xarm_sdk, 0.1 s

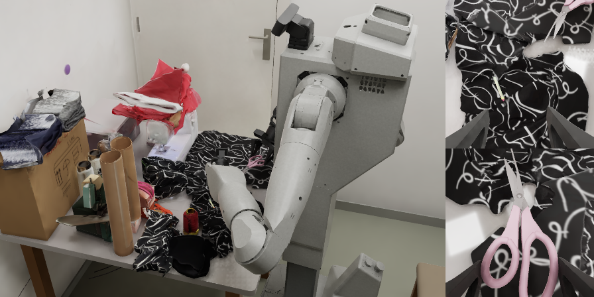R 267 -164 101, 25 64 -72, 93 -37 -1, 71. L 316 122 178, 21 -63 -75, -94 -33 1, 53. Camera -239 1476 1323, 31 -76 -56, -93 -38 0
right.set_servo_cartesian([266.6, -164.1, 101.0, -179.3, -43.6, 68.1])
right.set_gripper_position(667)
left.set_servo_cartesian([315.9, 122.2, 177.7, 179.0, -41.4, -69.8])
left.set_gripper_position(502)

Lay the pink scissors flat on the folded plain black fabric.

right.set_servo_cartesian([280.2, -133.3, 120.0, -180.1, -43.8, 77.5])
right.set_gripper_position(277)
left.set_servo_cartesian([314.7, 103.3, 181.8, 180.6, -43.0, -76.8])
left.set_gripper_position(521)
